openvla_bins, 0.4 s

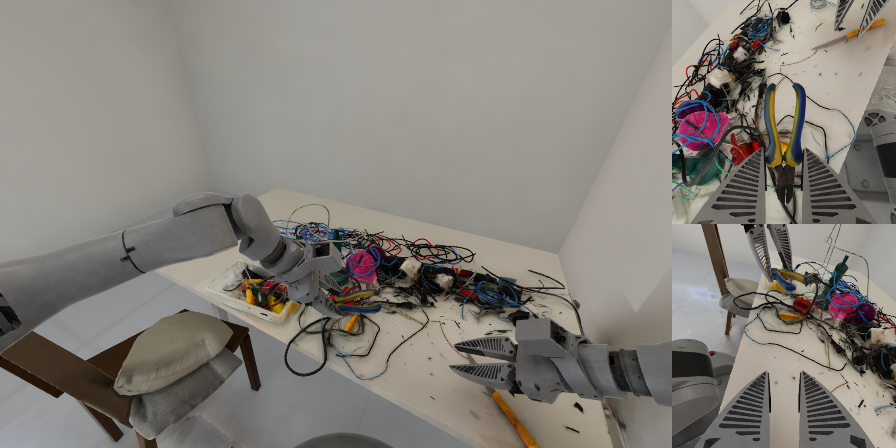R 258 279 562, -59 30 75, 49 -61 63, 39. L 5 192 656, 49 59 64, 2 73 -68, 47. Base. Camera 617, 0 -87 -49

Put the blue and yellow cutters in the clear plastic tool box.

150 142 112 121 159 157 84 61 106 146 127 85 76 6 128 128 128
